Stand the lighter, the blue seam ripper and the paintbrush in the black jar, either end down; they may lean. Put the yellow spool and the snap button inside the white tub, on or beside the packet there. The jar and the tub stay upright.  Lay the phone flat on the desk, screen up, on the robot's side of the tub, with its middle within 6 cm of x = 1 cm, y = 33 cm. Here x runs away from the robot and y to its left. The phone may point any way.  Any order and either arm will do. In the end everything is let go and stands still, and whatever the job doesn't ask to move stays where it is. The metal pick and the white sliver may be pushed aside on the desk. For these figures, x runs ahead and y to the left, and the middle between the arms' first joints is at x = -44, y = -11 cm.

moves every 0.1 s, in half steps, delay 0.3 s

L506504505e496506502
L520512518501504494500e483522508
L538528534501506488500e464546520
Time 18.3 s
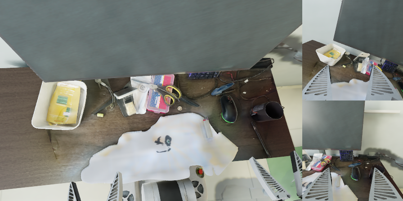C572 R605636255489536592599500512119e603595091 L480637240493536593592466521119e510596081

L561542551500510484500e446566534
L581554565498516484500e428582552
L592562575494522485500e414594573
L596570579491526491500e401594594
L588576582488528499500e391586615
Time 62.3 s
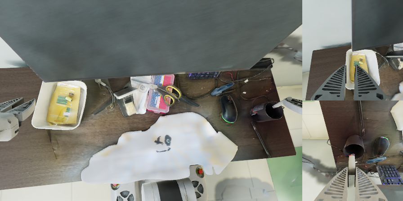C572 R643654301495584554401501490019e671593184 L427643292505581558600499492025e425533169

R493536493
R492524495
R494520495
R496518498
R496518498
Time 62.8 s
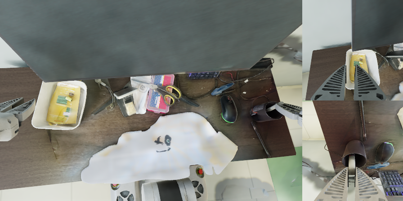C572 R642664299495584555401500490019e670599181 L427643292505581558600499492025e425533169

R494516497
R496514498
R496512498
R496512498
R496512498
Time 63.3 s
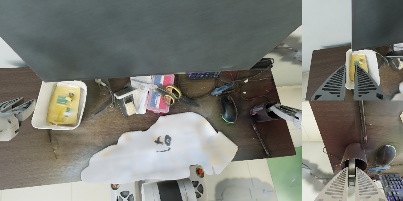C572 R643668299495584555401500490019e669600180 L427643292505581558600499492025e425533169

R496510498
R496506500
R496504500
R496500502
R496500502
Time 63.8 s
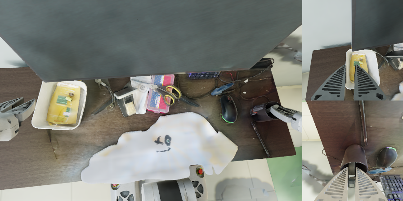C572 R642671298495584554401500490019e669601179 L427643292505581558600499492025e425533169

R496500502
R496498502
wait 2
R498500500502500500514
R498500500502500500514
R502500500500500500510
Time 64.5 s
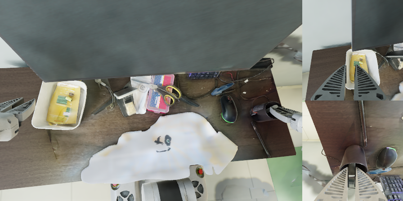C572 R642671298494584555401500490019e669601179 L427643292505581558600499492025e425533169

R502496502
hold
hold
hold
hold
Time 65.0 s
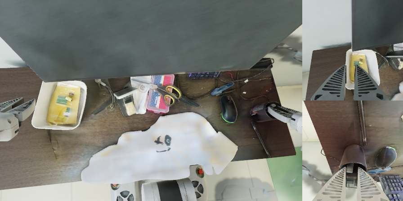C572 R642671299494583555401500490031e669601178 L427643292505581558600499492025e425533169

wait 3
R501462488
R502422478
R494428483496508504500
R483446494493518509500
R481460522494526513500
R478480538494530515500
R479482546494532515500
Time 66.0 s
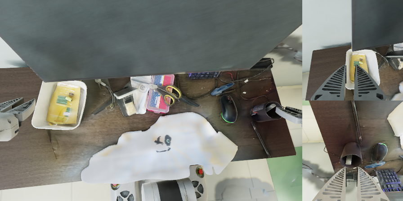C572 R640659295494585553400496494031e670597180 L427643292505581558600499492025e425533169

R476474552496534518500e474520551
R474474555498534518500e468530551
R460488550496532520500
R465492546496532520500
R463496546496532522500e478508540
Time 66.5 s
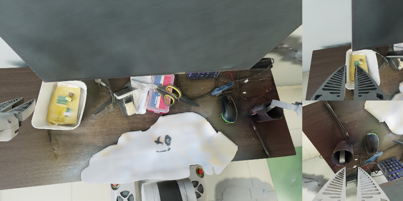C572 R634657301496588547404484522031e669595190 L427643292505581558600499492025e425533169

R461510540494532521500e480502538
R471506545494534519500
R465516542494532519500
R459526540492532521500e470510535
R462538536492532519500e474504533
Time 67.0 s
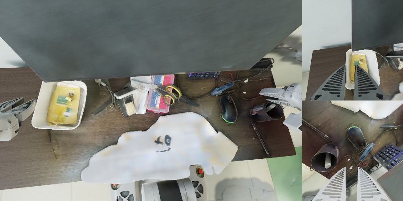C572 R626660310494591542418471549031e661600200 L427643292505581558600499492025e425533169

R469528545494532519500
R466534538494528517500
R467534529494524515500
R475528523495520511500e488494519
R488516517497512506500e507482513
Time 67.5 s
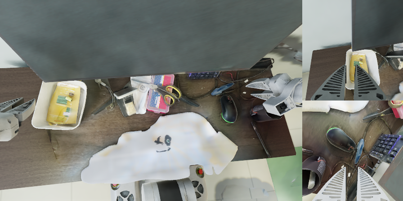C572 R618669318489592537440465572031e653604208 L427643292505581558600499492025e425533169

R499496524502510504500
R496504520501512506500
R489514513499510508500
R487514509497508506500e501490510
R489512507498506504500e505484511
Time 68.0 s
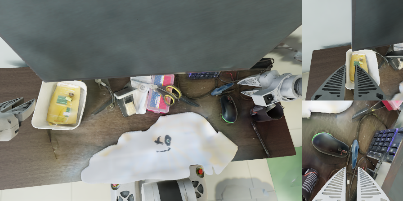C572 R614674323487593535453463580031e650604212 L427643292505581558600499492025e425533169

R502496518502508502500
R500500514502508504500
R493508507500506504500
R491508507498506504500
R493506505e505486509
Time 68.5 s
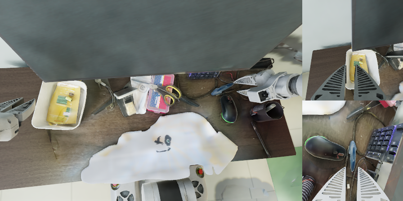C572 R611677324486593534459463583031e649603213 L427643292505581558600499492025e425533169

R496502504e510484505
R509488513
R501492508
R500496504
hold
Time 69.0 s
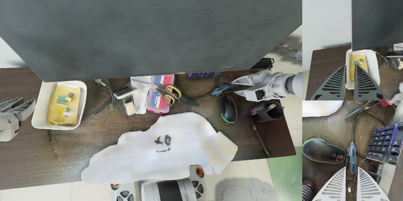C572 R610679325485593533462464585031e649602214 L427643292505581558600499492025e425533169

hold
R497518508500500500493
R497530512500498500493
R495532511
R499522510
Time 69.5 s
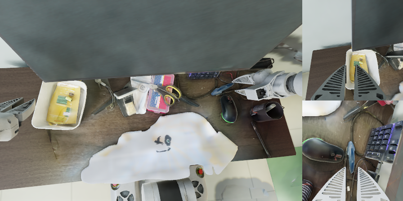C572 R610679326485593534463463585029e648602215 L427643292505581558600499492025e425533169

R497520508
R499518508
R499514508e499492506
R499512506e503490506
R501502510
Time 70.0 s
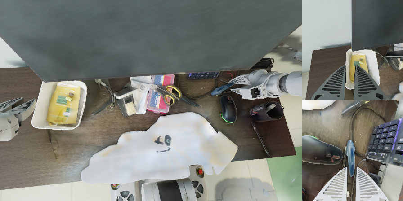C572 R610685328484593534463463585024e645603216 L427643292505581558600499492025e425533169

R501506508
R500510504
R498510504
R498506502
hold
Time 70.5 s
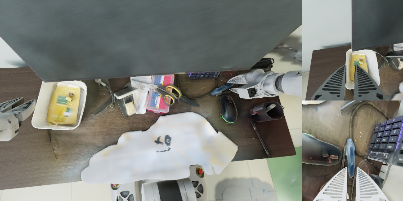C572 R610688330485593534462463585024e644602218 L427643292505581558600499492025e425533169

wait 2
R500504498
R502506498
R502508498
R502510498
R500508498
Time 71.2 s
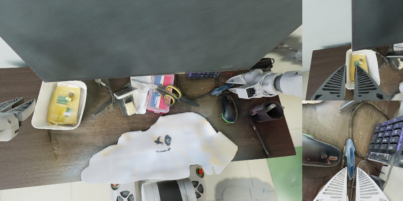C572 R609689330484593534462463585024e643602218 L427643292505581558600499492025e425533169

R500506496
R502504496
R502504496
R500504498
R502504498
R502504498
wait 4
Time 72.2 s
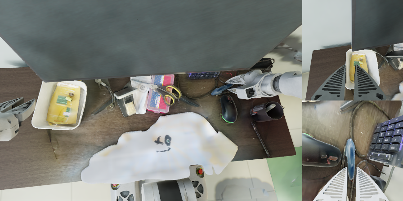C572 R609690330484593534462463585024e643603218 L427643292505581558600499492025e425533169

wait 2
R500500500500500500477
R500500500500500500477
R500500500500500500483
R500500500500500500483
R500500500500500500483
hold
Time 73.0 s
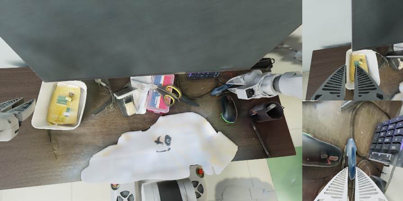C572 R609690330485593534462463585018e643603218 L427643292505581558600499492025e425533169

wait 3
R496498498500500500506
R492498495
R494498497
R496498498
R494500495
R494500495
hold
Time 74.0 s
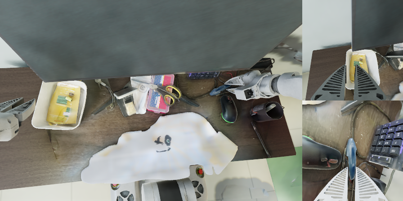C572 R608690329484593534462463584018e643603218 L427643292505581558600499492025e425533169

hold
hold
hold
hold
hold
R500500500500500500514
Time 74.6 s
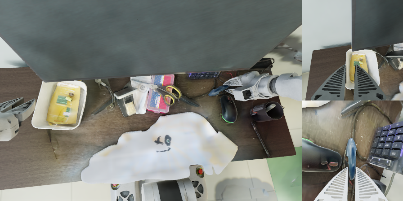C572 R607691329484593534462463585018e643603218 L427643292505581558600499492025e425533169

R500500502502500500507
hold
hold
hold
hold
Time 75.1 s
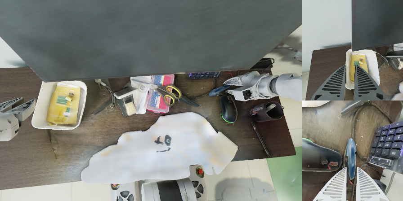C572 R607690329484593534462463584026e643603217 L427643292505581558600499492025e425533169

R500502500
R500504500
R500504502
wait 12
R500502502500500500476
R500502502500500500476
R500500500500500500486
R500500498500500500486
R498502498500500500486
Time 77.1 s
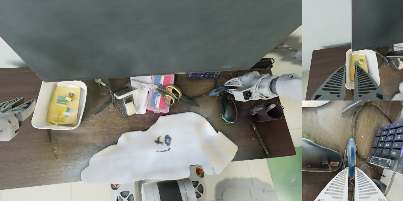C572 R607690329484593534462462584015e644603217 L427643292505581558600499492025e425533169

R498504498500500500488
R498504496498500500488
R500504496498500500488
R500504496
R500504496
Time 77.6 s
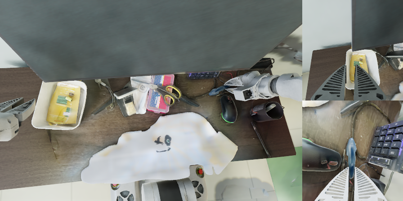C572 R607690329484593535462462584013e644603217 L427643292505581558600499492025e425533169

R500504496
R500504496
R500504496
R500504496
R500504496
R500504496
R500504496
R500504496
R500502496500500500506
R498500496
R498500496
R500500496
R501470490502496498500
R504442486505494494500
R511424475515488488500
R518420462526482483500
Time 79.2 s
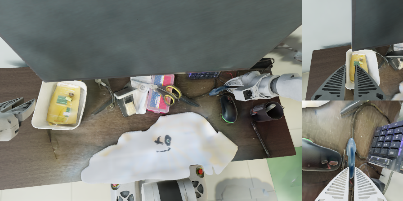C572 R607690329485593535462462584012e644603217 L427643292505581558600499492025e425533169

R525430456528480481500e586458429
R528438461526480481500e574452434
R528442469526478481500
R525448473526478481500
R527450477528480481500
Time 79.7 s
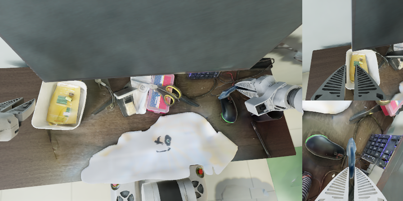C572 R609670321490586549445454570012e661596205 L427643292505581558600499492025e425533169

R526452481528480481500
R526456481526480479500
R526456481526478479500
R524482464522478480500
R526502449521474476500e510526394
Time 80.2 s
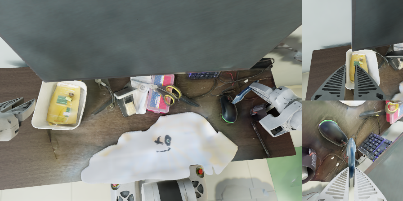C572 R615655317493572569426450545012e673585190 L427643292505581558600499492025e425533169

R533498441525470473500e500556369
R541494436532468469500e495574348
R562498430534468466500e488576334
R583508427532472463500e486560331
R585528425526476467500e485538347
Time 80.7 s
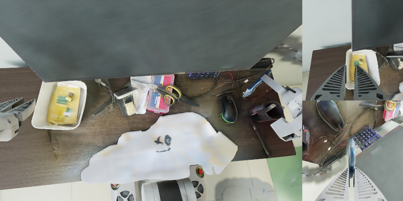C572 R615641318489556582415452522012e675586177 L427643292505581558600499492025e425533169

R560546432517480476500e487518384
R537530454520480482500
R534514467524480483500
R535512474522482484500
R529512477517486488500
